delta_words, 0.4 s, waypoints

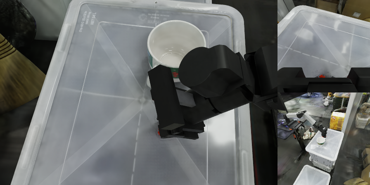R 52 516 182, -70 71 -8, -18 -7 98, 36. Camera 529, 0 89 45, 100 0 0

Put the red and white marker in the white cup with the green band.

R right 3 up 4 near 8 tipnear 1 ccw 7 tipright 2 open 4
